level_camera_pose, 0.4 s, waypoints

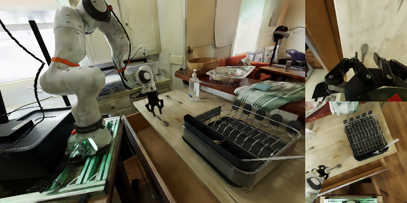R -17 472 759, 17 93 -34, 89 1 46, 50. Camera 497, -5 44 90, 99 11 0
R496618440517593466589501546050

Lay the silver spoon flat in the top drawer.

R495623440517593468588500547051
